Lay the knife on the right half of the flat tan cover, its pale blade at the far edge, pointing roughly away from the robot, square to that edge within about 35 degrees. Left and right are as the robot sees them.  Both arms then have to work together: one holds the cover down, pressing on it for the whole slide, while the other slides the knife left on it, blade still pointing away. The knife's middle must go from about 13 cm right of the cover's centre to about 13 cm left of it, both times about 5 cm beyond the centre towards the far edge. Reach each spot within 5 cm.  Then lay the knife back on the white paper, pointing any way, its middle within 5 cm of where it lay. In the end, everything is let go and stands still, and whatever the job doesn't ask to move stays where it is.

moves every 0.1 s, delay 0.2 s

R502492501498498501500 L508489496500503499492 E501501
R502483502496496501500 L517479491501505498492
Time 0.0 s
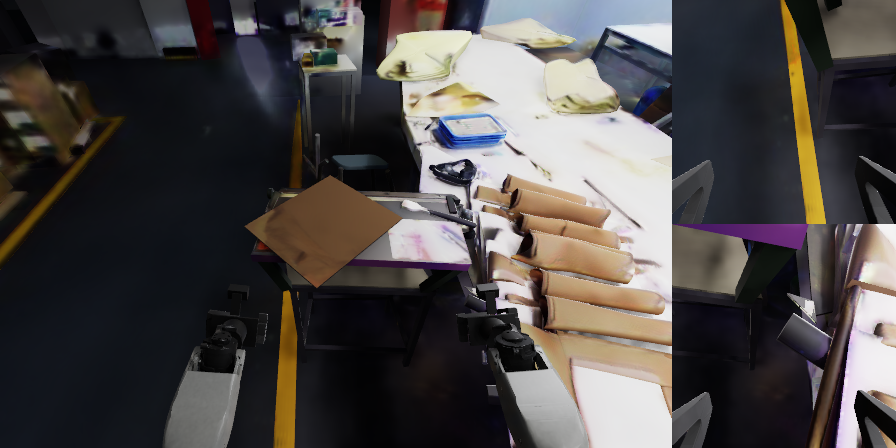C544 R589689361510563577598482501089e580656211 L440689360492564577599514498089e448656210 E500544

R506472504494495501490 L528468486502508497480
R508463508494494502490 L533466480501510496485
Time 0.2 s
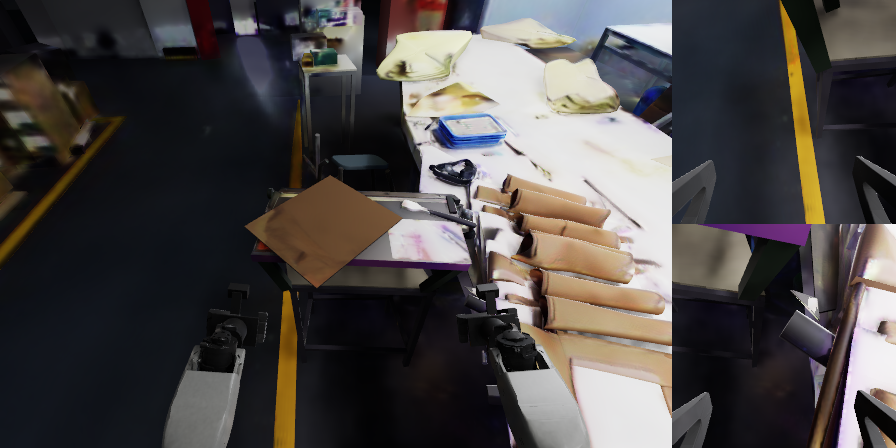C544 R589689360508566575599484504089e582656211 L441686359494563577599514497084e448656209 E500544

R509458510494493502487 L538467477501511496478
R514459508494492502493 L539467477501510496485
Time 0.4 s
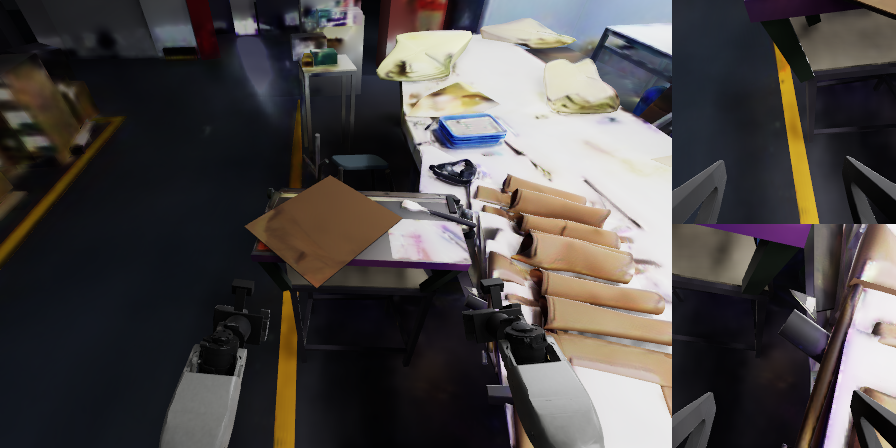C544 R590684360504570572599485508082e586655213 L447679357500562579599512491069e447656206 E500544

R510469507495495500500 L525480484500506497493
R512468507493494500492e634433533 L527481483500506497486e496497489
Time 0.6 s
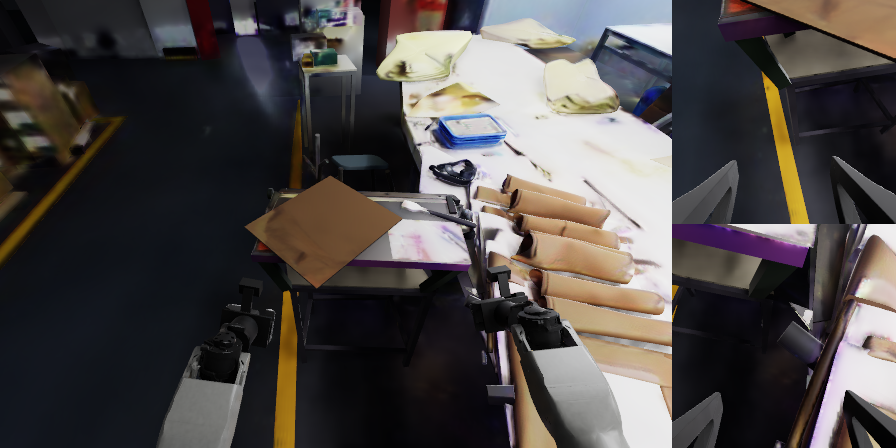C544 R591677362499572569598488513073e593652217 L455673353507560579598510484054e446654202 E500544

R517464507489492501492e646418545 L535477479501508497485e494504488
R525456508486490501489e649401554 L548478474502511496477
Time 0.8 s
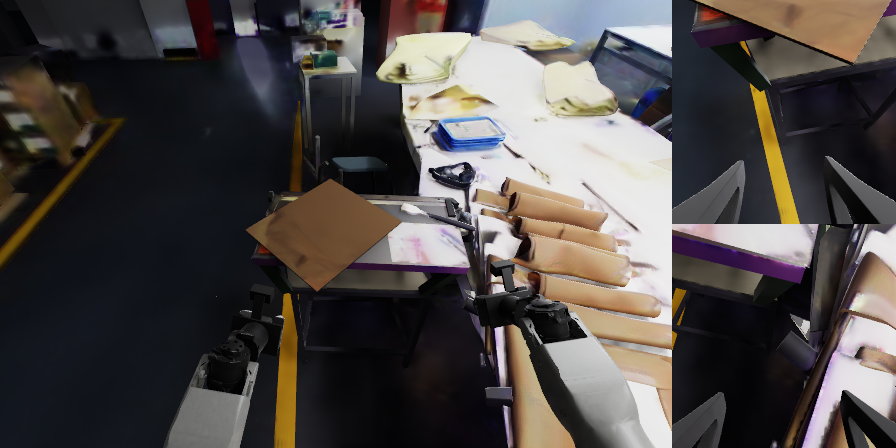C544 R592675361496573569598490516070e602651216 L461672347512561579598507479046e445655197 E500544

R535446509484489501494e651379560 L551486472501512496486
R543443508482489501492e646365562 L545491473500510496482
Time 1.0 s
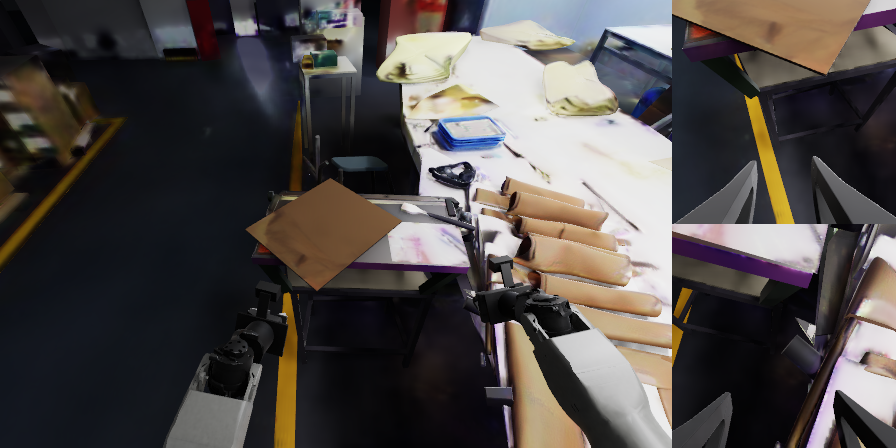C544 R590673362493573567598492519062e612646219 L469665343518558579596506474030e444655195 E500544

R551443507481490501495e637358561 L540491476500509497490
R555447505480491500494e624361555 L531493481500507497488
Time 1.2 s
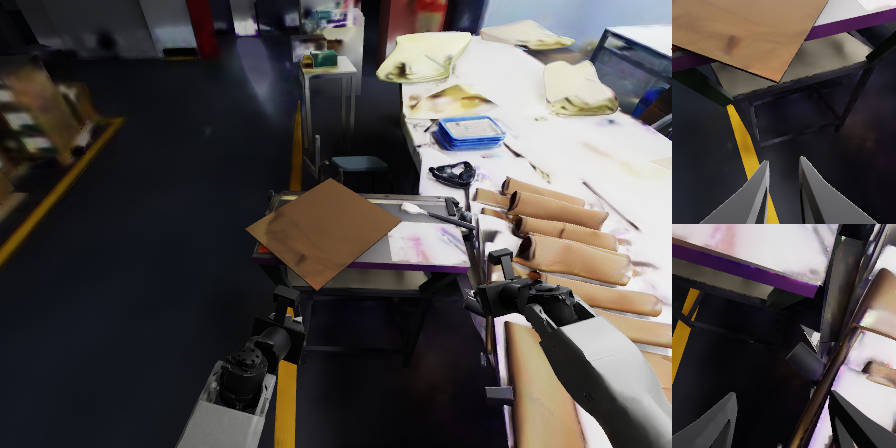C544 R594673366490574566597493523056e624644225 L484665341526557578594504465016e447658196 E500544

R561451503481493500500e611366549 L523496485500505498494
R563458500483496499500e594380538 L511501492
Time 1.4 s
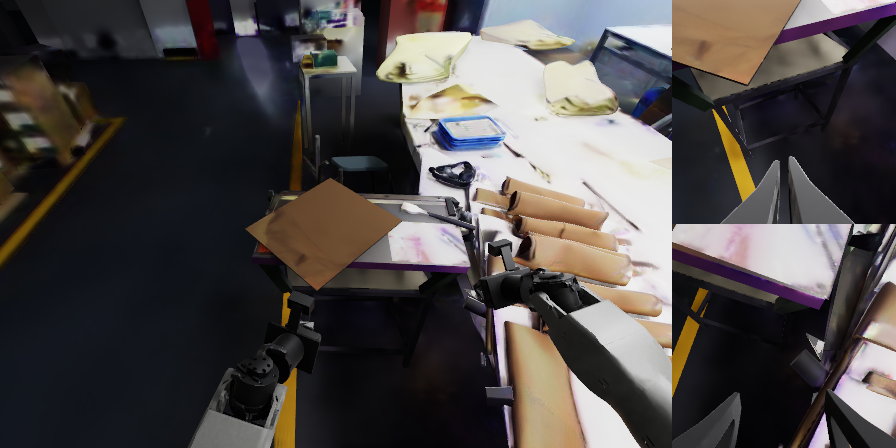C544 R593669368485576563596495528052e633638230 L492662337532556576592502460003e448657193 E500544

R563463499485499498500e578396528 L503503497
R559469498488501498500e562414520 L500503499
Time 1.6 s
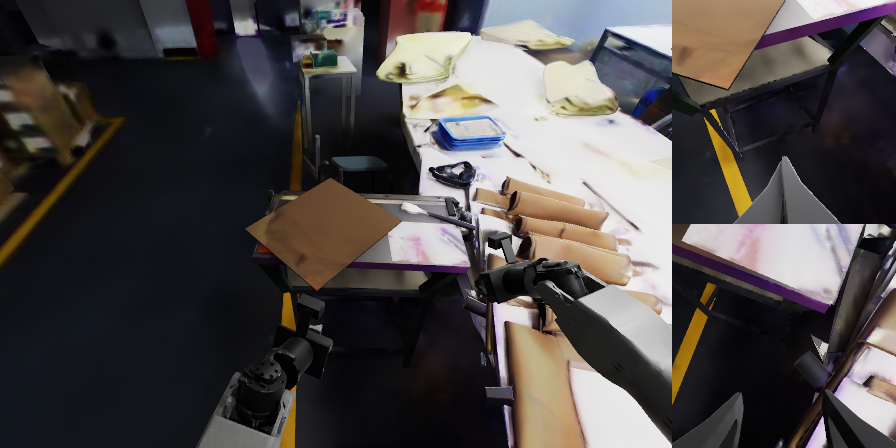C544 R593666368482579559594497533049e641630235 L496661335535555576591501458000e448657192 E500544

R553475498491502498500e547432512 L500503499
R543480500494503498500e533451507 L500503499
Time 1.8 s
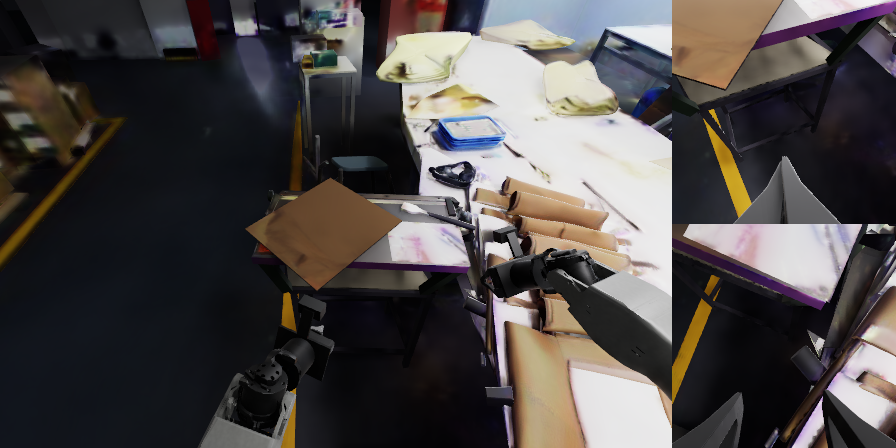C544 R596663368480581555594499535049e649620238 L496661334535555576590501457000e448657192 E500544

R530485502497502498500e519471503 L500503499
R515490505 L500503499
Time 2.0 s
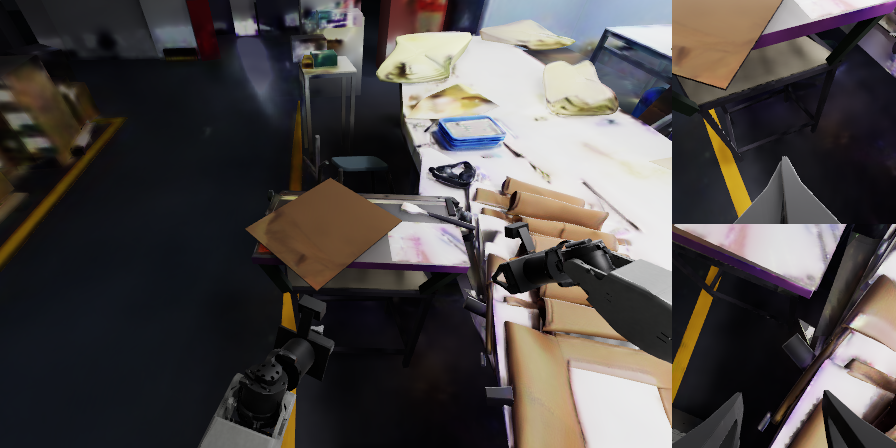C544 R603660367481584550594501535049e655611240 L496661334535555575590501457000e448657192 E500544

L500503499
R493507497 L500503499
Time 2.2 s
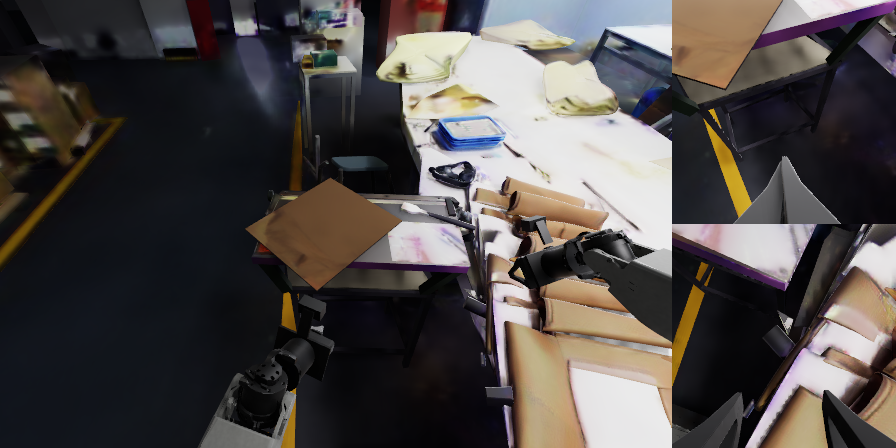C544 R610656368484585550595499532049e659605240 L496661334535555575590501457000e448657192 E500544

R495505498 L500502500
R496503499 L500502500
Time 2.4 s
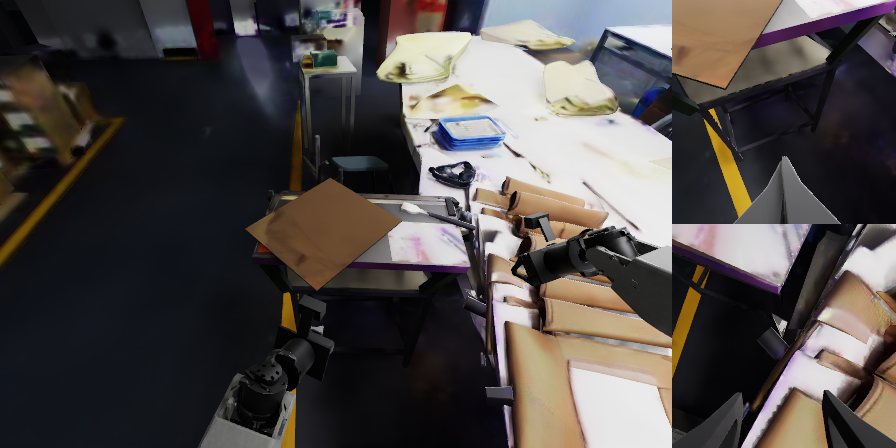C544 R611656369484585550595498532049e659605241 L496661334535556575590501457000e448657192 E500544

R497503499
R498502499
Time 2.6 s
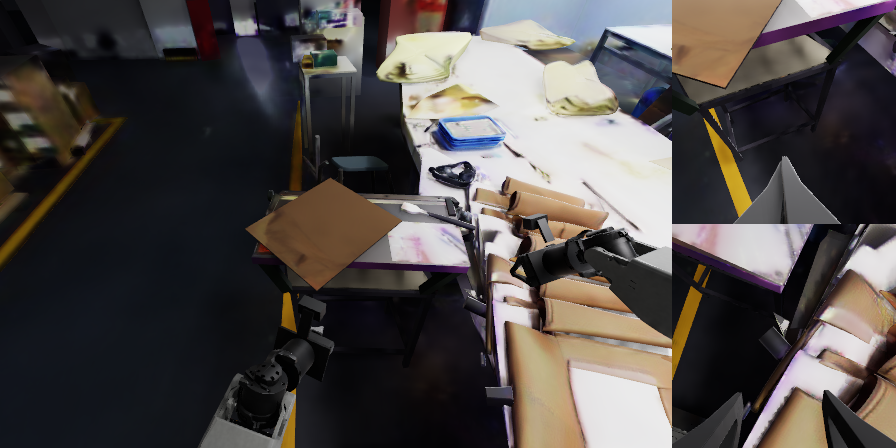C544 R610656368484585550595499533049e659605241 L496661334535556575590501457000e448657192 E500544

R499502500
R500502500
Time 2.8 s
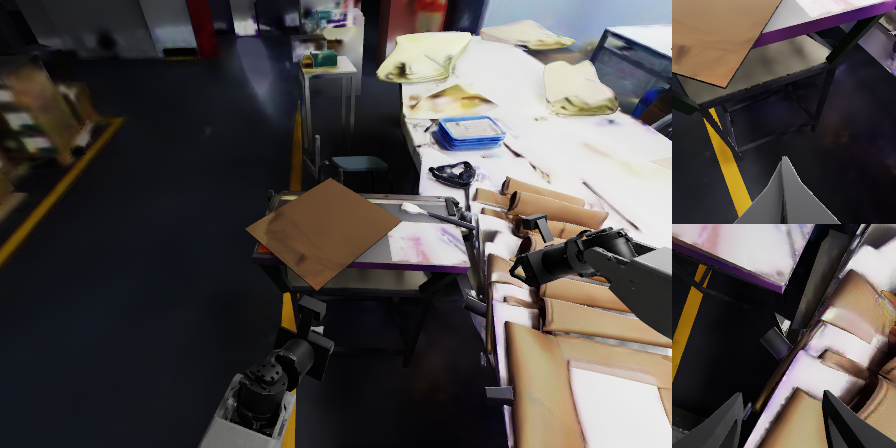C544 R610656368484585550594499533049e659605241 L496661334535556575590501457000e448657192 E500544

hold
hold
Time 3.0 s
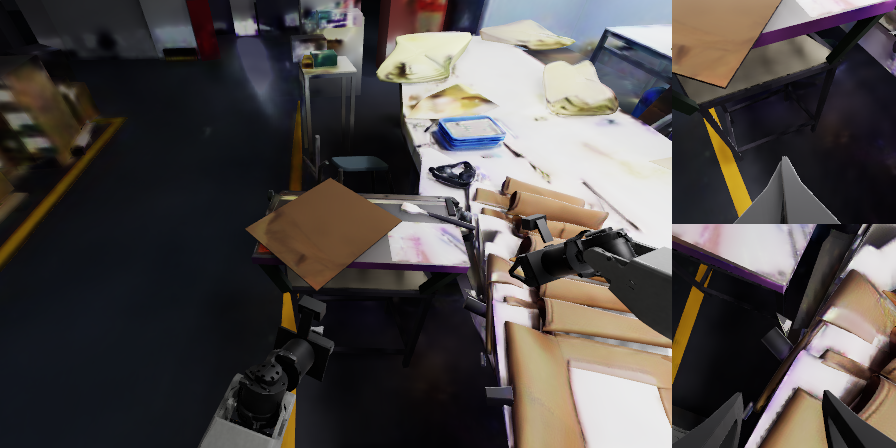C544 R609657368483585550594499533049e659605241 L496661334535556575590501457000e448657192 E500544

hold
B505501500
B510502500
B515503500
B518504500
B519505500
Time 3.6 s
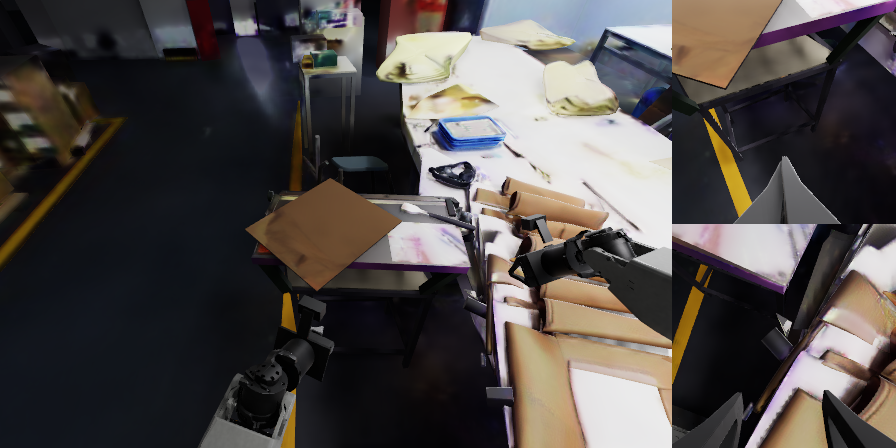C544 R609657369483585550594499533049e659605241 L496661335535556575590501457000e448657193 E500544

B520505500
B520505500
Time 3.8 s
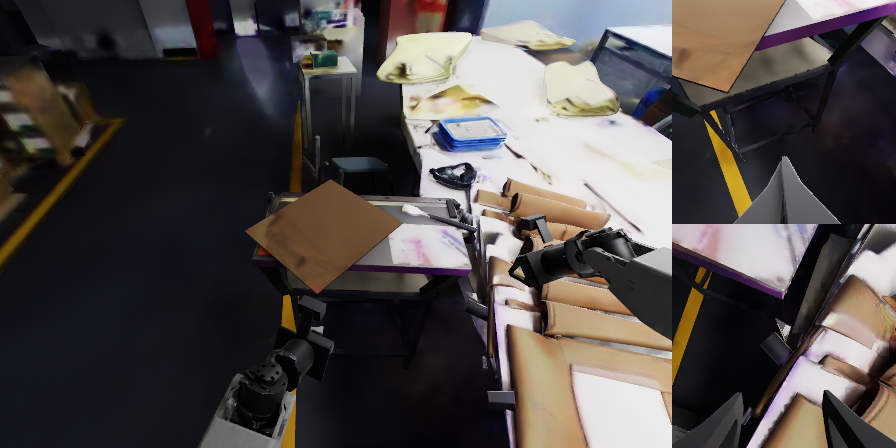C544 R607653371483585550594499533049e657601243 L494658336535556575590501457000e446653194 E500544

B520505500
B520505500
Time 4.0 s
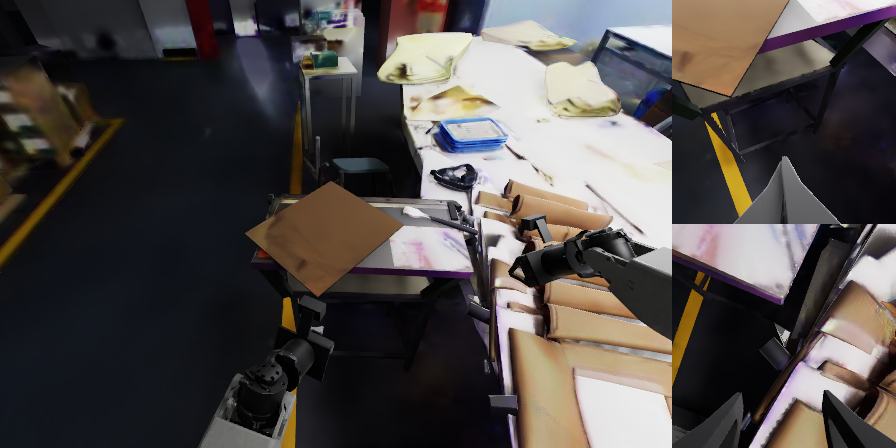C544 R605653370483585550594499533049e656602243 L492658335535556575591501458000e445654193 E500544

B520505500
B519505500
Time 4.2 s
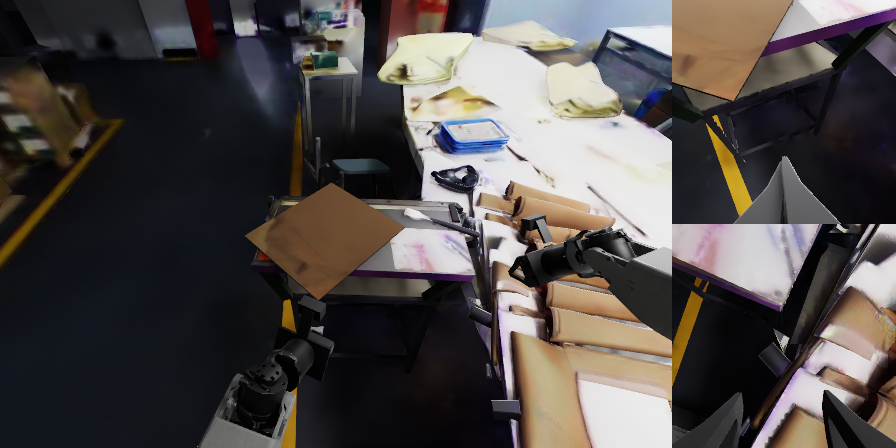C543 R606652372483585549594499534049e657600245 L493656336534556576591501459000e447652193 E500544

B519505500
B519505500
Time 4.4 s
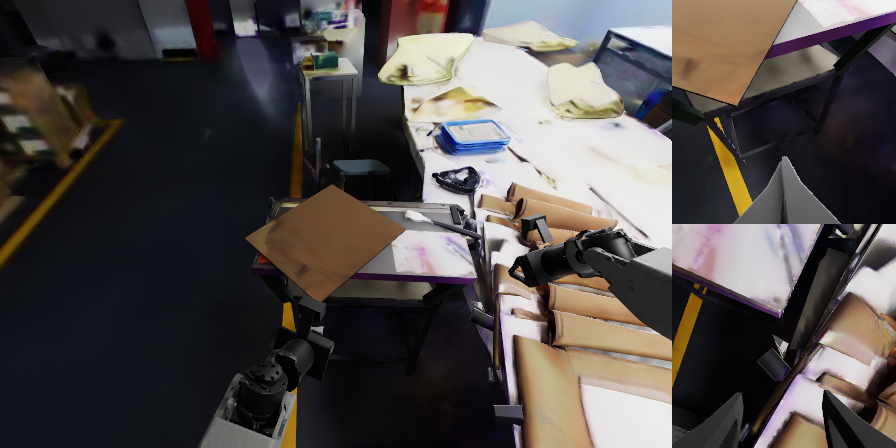C544 R606656375482585549594499535049e658604248 L493661338534556576591501459000e447656195 E500544

B520505500
B520505500
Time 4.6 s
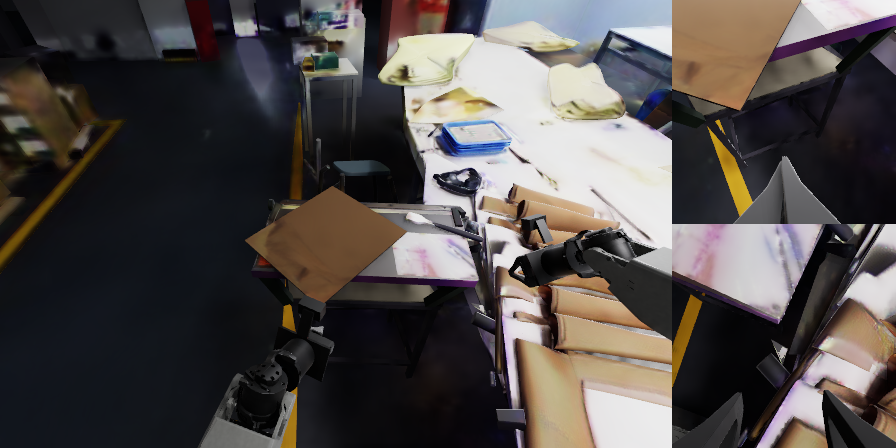C544 R608653373482585549594499535049e661602247 L496658336533556576591501459000e450654193 E500544

B520505500
B520505500
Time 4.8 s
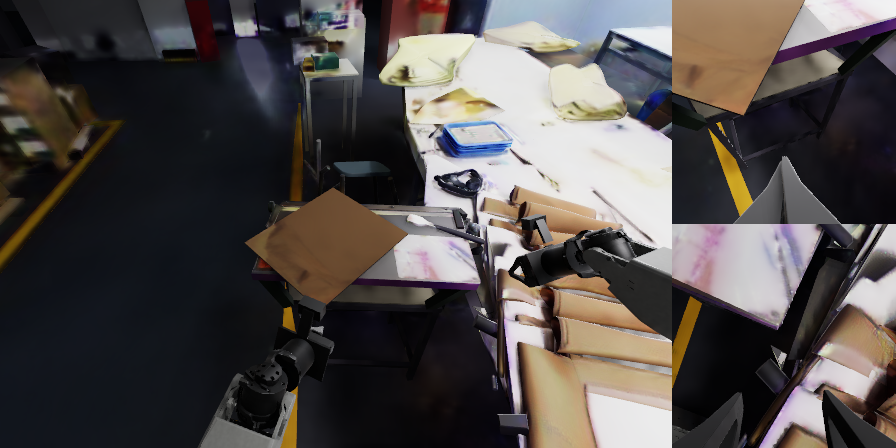C544 R599651372483585549594499534049e650600245 L487656337534556576591501458000e439652194 E500544

B520505500
B520505500
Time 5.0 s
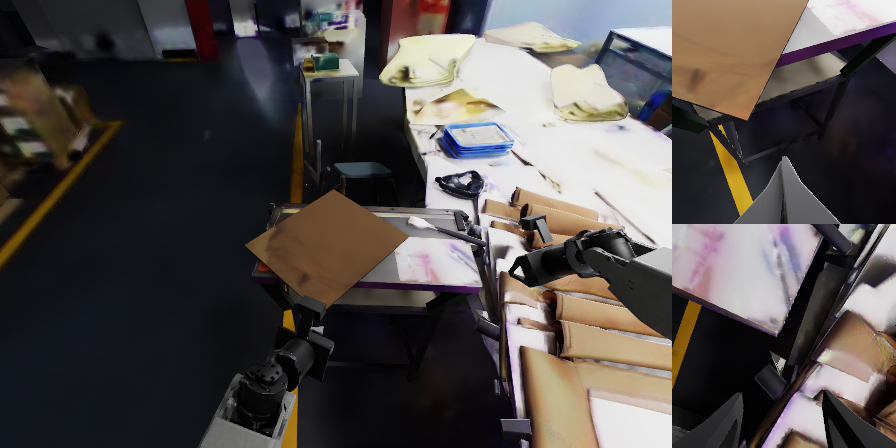C544 R609648370483585550594499533049e659597243 L496653335535556575591501458000e448648193 E500544

B520505500
B520505500
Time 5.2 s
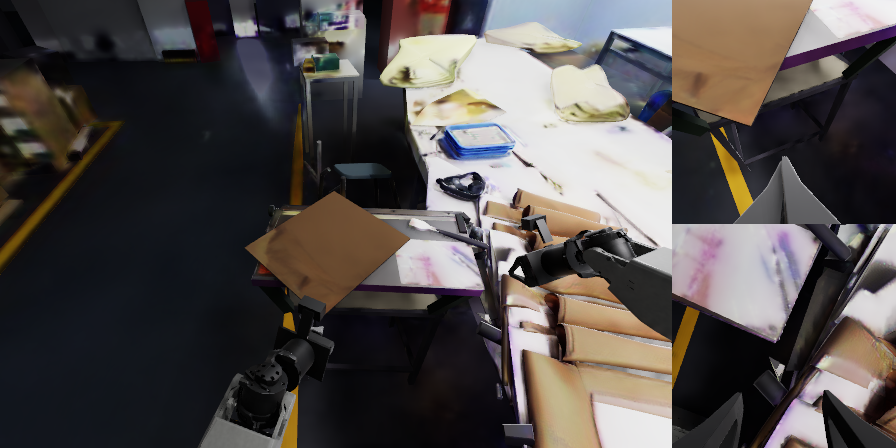C544 R606650371483585550594499534049e656599243 L493655336535556575591501458000e445651193 E500544

B520505500
B520505500
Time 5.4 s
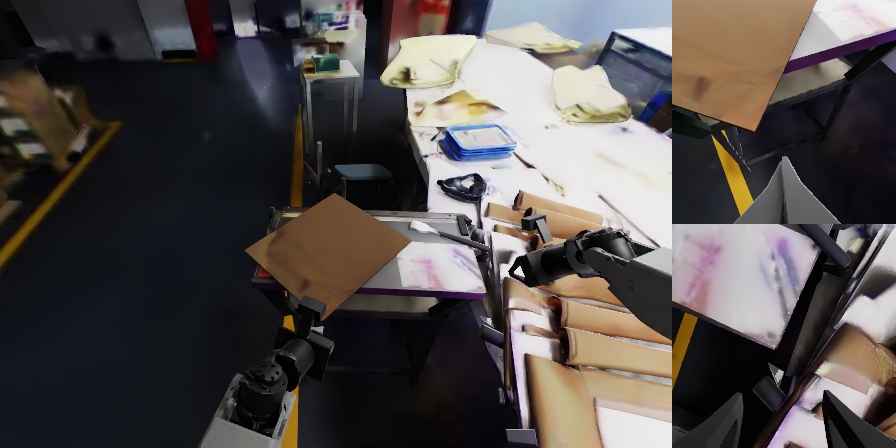C544 R607653369483585549594499534049e658602242 L494658334534556576591501458000e447653191 E500544

B520505500
B519505500
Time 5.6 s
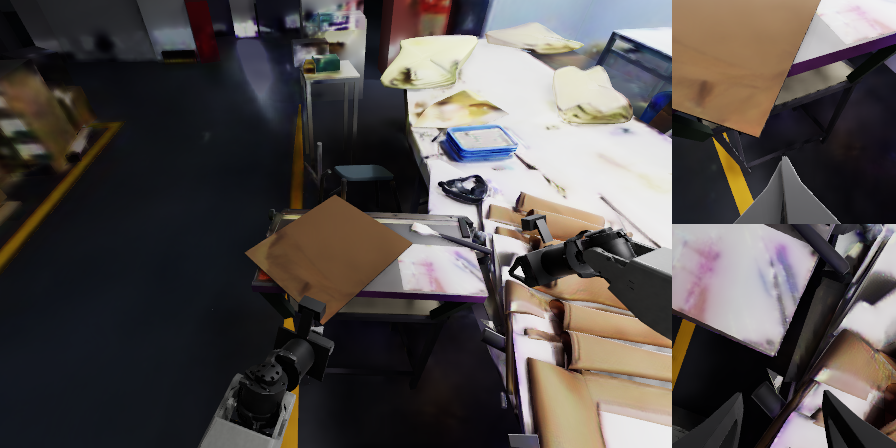C544 R605652370483585549594499535049e657600243 L493656334534556576591501459000e447652191 E500544

B519505500
B519505500
